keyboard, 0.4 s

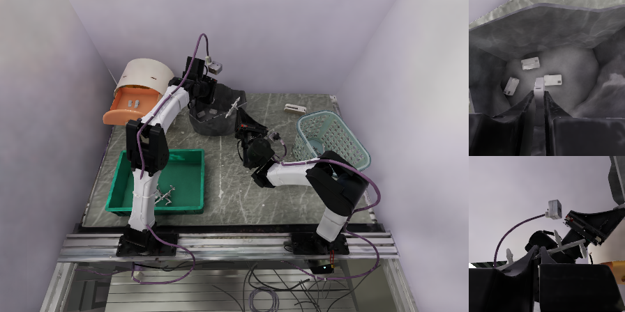R 48 577 524, 0 -16 99, -33 93 15, 4. L -74 688 694, 37 65 66, 87 -1 -49, 11. Camera 852, 3 86 51, 100 -4 0

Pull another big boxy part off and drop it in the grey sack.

R> x4 L> a1 r1 s1 x11
